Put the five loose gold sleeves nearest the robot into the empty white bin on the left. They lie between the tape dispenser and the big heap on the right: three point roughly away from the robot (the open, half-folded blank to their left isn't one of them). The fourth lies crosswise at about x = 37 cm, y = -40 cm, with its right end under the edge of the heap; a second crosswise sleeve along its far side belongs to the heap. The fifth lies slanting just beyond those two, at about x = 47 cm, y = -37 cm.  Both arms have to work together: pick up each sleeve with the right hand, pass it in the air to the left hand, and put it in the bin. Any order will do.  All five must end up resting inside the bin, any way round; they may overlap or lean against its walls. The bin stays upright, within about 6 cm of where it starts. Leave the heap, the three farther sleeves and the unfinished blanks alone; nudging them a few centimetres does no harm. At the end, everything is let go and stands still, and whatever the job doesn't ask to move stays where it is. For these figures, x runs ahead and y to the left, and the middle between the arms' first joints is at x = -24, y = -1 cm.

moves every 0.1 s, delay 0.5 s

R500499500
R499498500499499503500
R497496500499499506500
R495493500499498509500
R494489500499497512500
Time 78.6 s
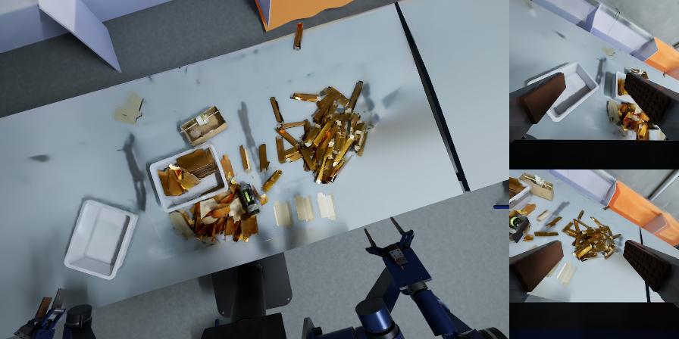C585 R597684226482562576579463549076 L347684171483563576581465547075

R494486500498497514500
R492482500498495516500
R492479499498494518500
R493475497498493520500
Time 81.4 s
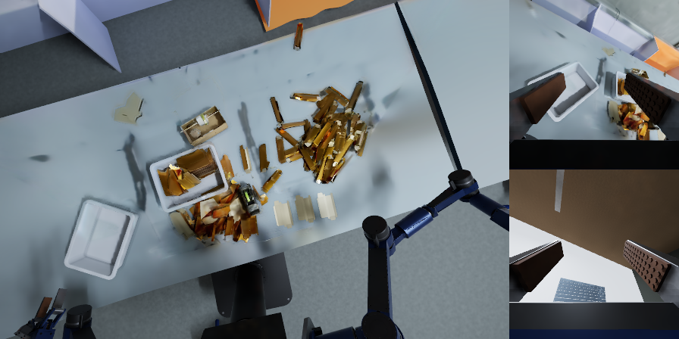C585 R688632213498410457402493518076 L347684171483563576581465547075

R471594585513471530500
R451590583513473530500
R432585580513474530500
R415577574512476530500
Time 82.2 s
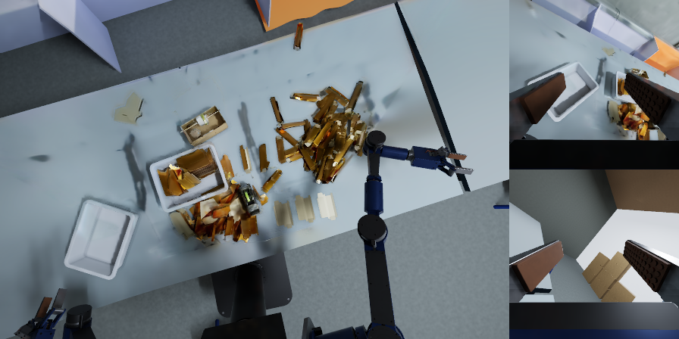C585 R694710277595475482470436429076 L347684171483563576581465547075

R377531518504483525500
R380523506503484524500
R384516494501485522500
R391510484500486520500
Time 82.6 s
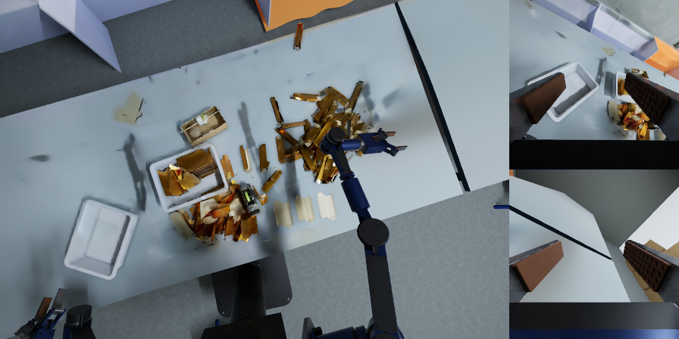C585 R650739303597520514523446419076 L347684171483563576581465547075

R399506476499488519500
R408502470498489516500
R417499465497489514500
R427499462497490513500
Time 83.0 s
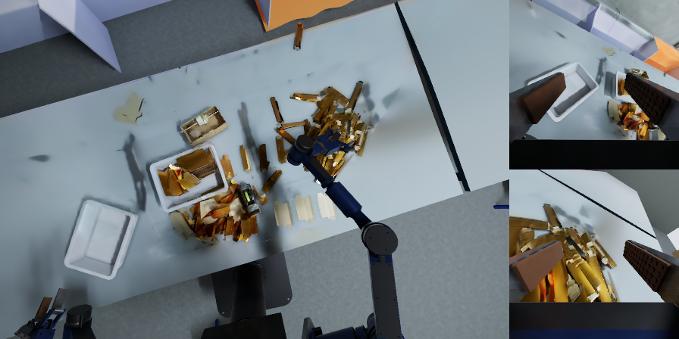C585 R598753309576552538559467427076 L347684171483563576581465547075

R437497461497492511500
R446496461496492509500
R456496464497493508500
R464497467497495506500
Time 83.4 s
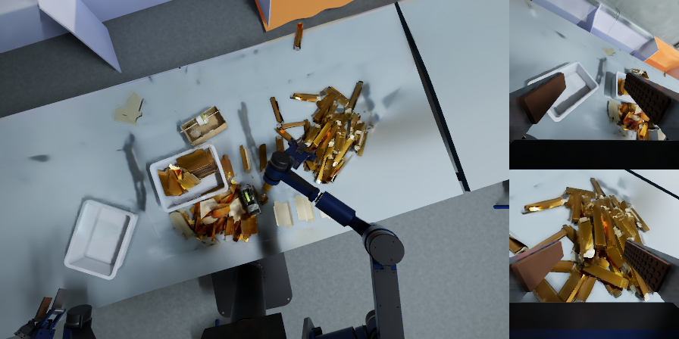C585 R557756298552571548578484439076 L347684171483563576581465547075

R471497472497496504500
R478497477498496504500
R485498482499497503500
R492499490
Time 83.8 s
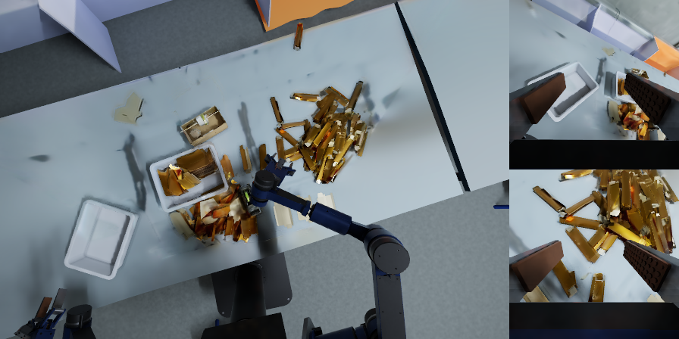C585 R531755282533581549586495450076 L347684171483563576581465547075

R497499496
R499499497
R498500498
R498500498
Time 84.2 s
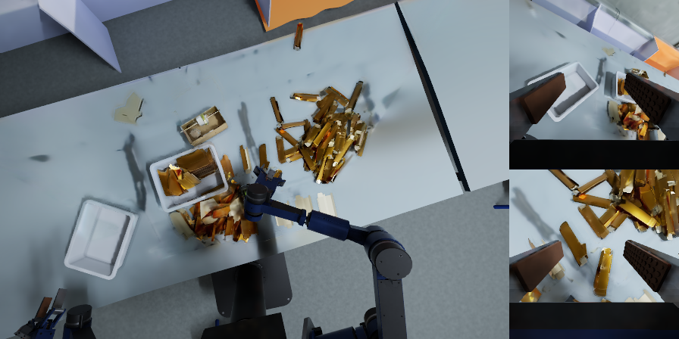C585 R519754271524584548589499455076 L347684171483563576581465547075

R499500498
R499500498
hold
hold
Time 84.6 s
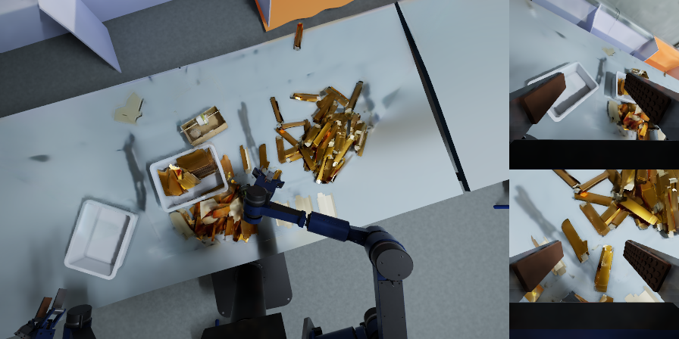C585 R518754270524585548590500456076 L347684171483563576581465547075

hold
R499502500499499500500
R498506502497496500500
R496512504495493500500
R495518505494491500500
R495522507493489500500
R494524509492487500500
R494525511493486501500
R495525512494486502500
R497524513495486502500
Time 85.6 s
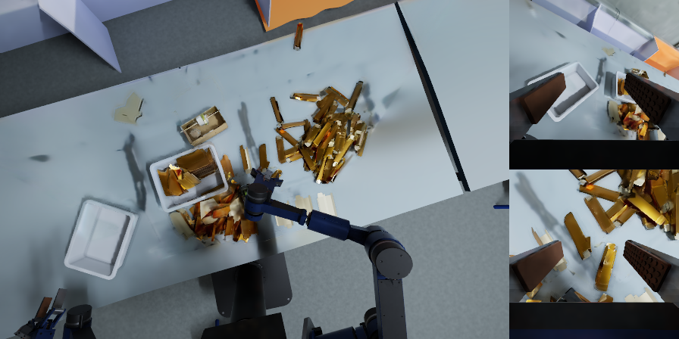C585 R516757271519587545593498464076 L347684171483563576581465547075

R497522515496486502500
R499520516497488502500
R500517514499489502500
R501514512499491501500
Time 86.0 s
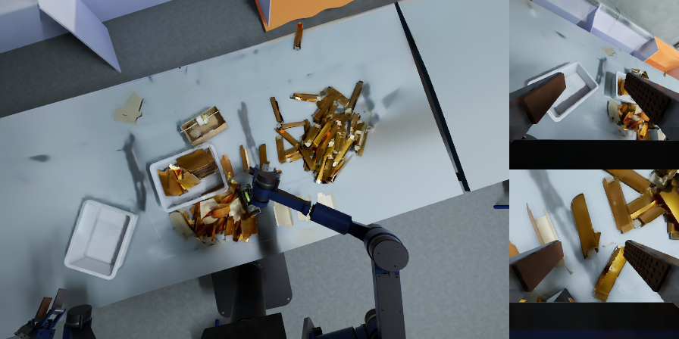C585 R513768275509592539599496485076 L347684171483563576581465547075

R501510509499494500500
R501506505500497501500
R500502501
hold
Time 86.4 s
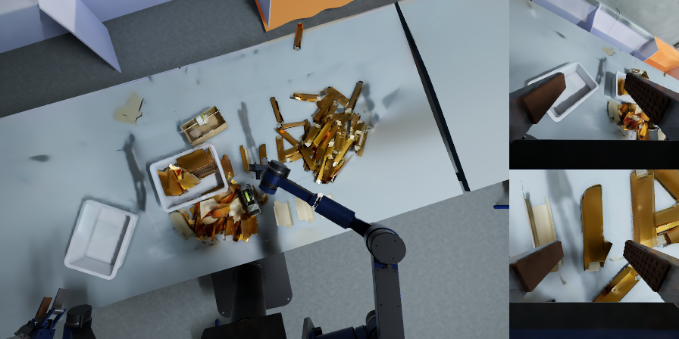C585 R511776281500594535600498505076 L347684171483563576581465547075

hold
hold
hold
R501501501500499499493
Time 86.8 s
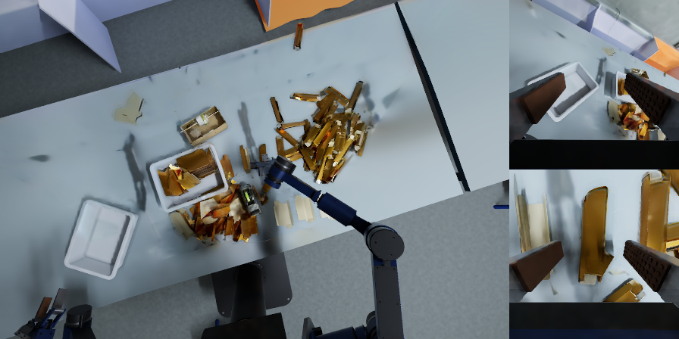C585 R511780285495594534599500515076 L347684171483563576581465547075

R501502501500499499493
R501502501501500500495
R500502500
R500502500
R500502500
R500503500
R500503500
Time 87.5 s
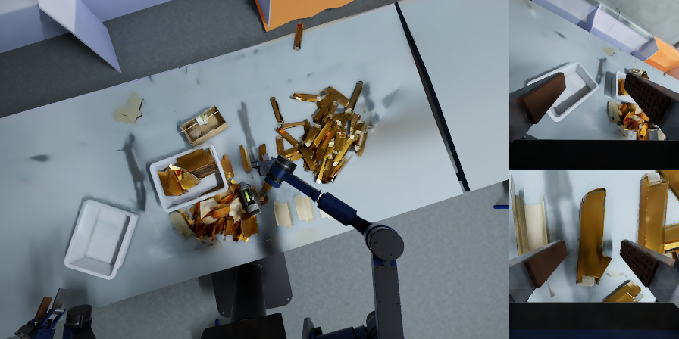C585 R512780285495594534599500516069 L347684171483563576581465547075

R500502499
R500502500
R500502500
R500502500
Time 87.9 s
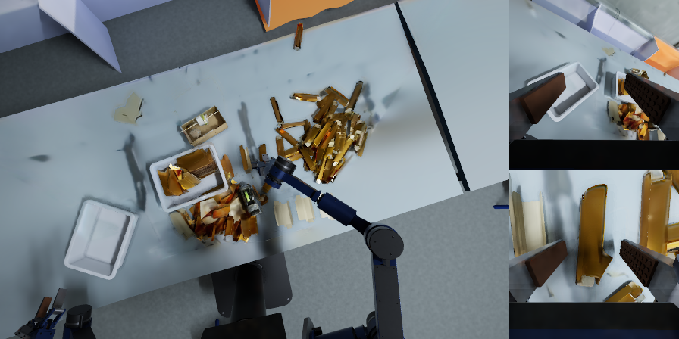C585 R512781285495594534599500516068 L347684171483563576581465547075

R500503500
R500503500
R500502500
R500502500
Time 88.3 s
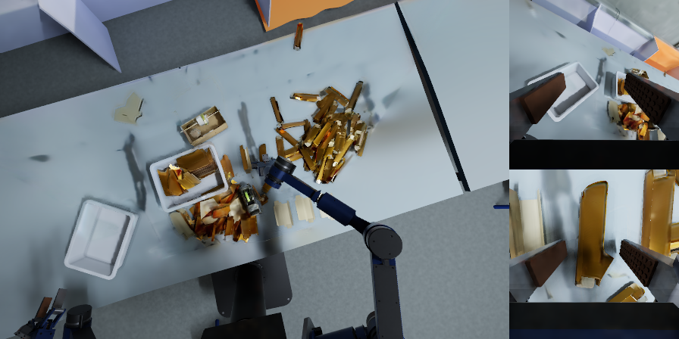C585 R512782285495594534599500516068 L347684171483563576581465547075

R500503500
R500503500
R500502500
R500502500
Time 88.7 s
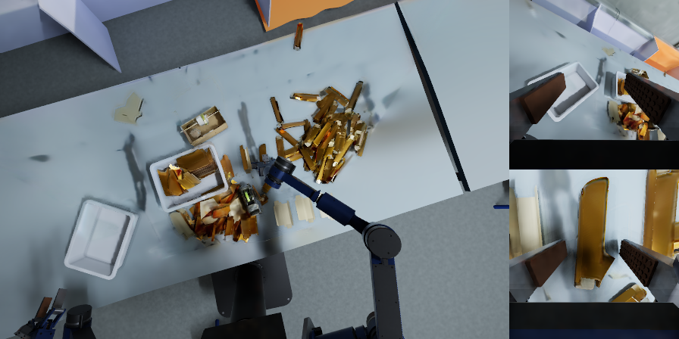C585 R512783285495594534599500516068 L347684171483563576581465547075

hold
R500502500
hold
R500501500
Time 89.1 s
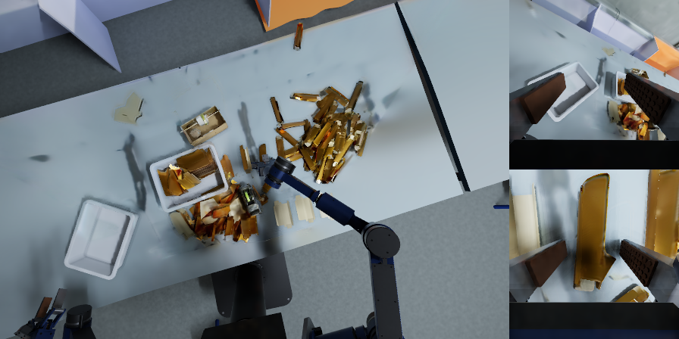C585 R512784285495594534599500516068 L347684171483563576581465547075

hold
hold
R500499500
R501498499
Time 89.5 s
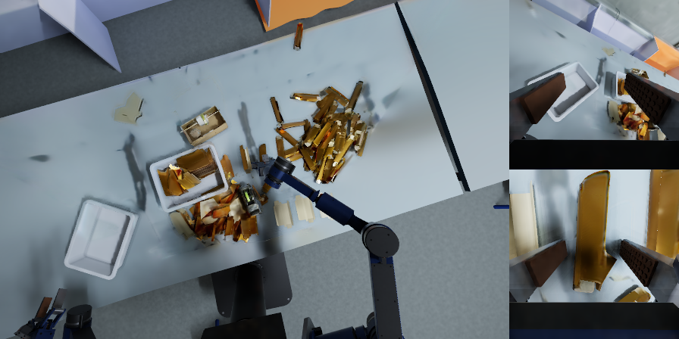C585 R512785285495594534599500516068 L347684171483563576581465547075

hold
hold
hold
hold
R500496500
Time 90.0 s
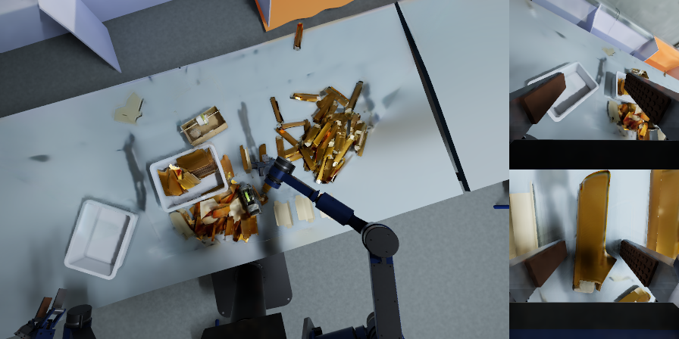C585 R512785285495594534599499516069 L347684171483563576581465547075

R500492500
R500495500500500500460
R500499501500500500460
R500500500500500500460
R499500499500500500460
R500500500500500500460
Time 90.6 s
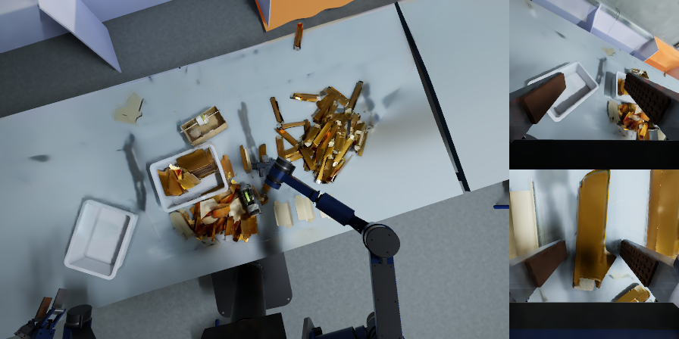C585 R512785284495594534599499516069 L347684171483563576581465547075

R500500500500500500460
R500488500
R500476500
R497468497500497500490
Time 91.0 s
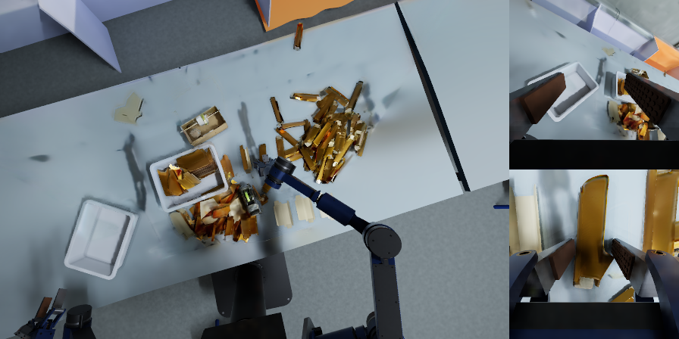C585 R512784285495594535599499516050 L347684171483563576581465547075

R493463493500495500490
R487461485500491500490
R482461477500486501490
R479461472501483501490
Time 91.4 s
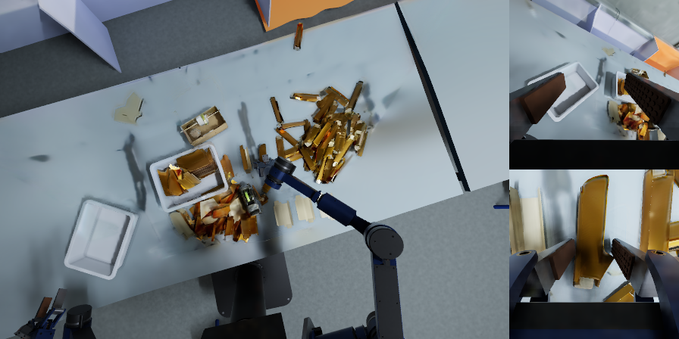C585 R512780284495594534599499516050 L347684171483563576581465547075

R478461470501482500490
R476461470500482500490
R476461469500481500490
R476461469500481500490
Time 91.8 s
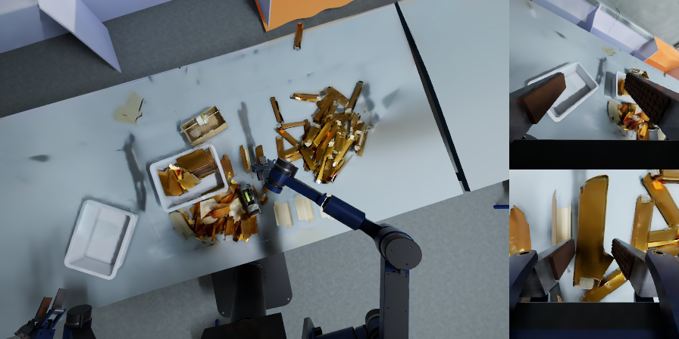C585 R508765279491594533596499527050 L347684171483563576581465547075

R476461469500482500490
R476461469500482501490
R476461469500481501490
R477461468500482500490
